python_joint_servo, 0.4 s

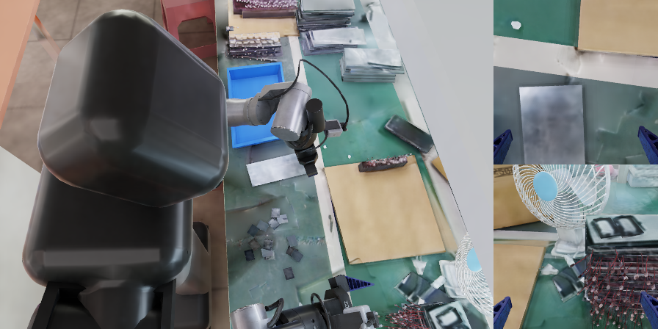R joints 11 -19 5 -136 -10 41 -81, 433 -218 229, 95 15 -28, 15 -99 0, 103. L joints -20 19 -9 -120 13 109 57, 368 207 103, 33 4 -94, 17 -99 2, 103. Camera 158 -204 948, 3 43 -90, 100 -7 0
right.servo_j([0.195, -0.337, 0.095, -2.372, -0.173, 0.709, -1.417])
right.gripper.move(0.103)
left.servo_j([-0.342, 0.331, -0.165, -2.089, 0.235, 1.895, 0.993])
left.gripper.move(0.103)

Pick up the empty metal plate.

left.servo_j([-0.362, 0.358, -0.197, -2.045, 0.265, 1.905, 0.946])
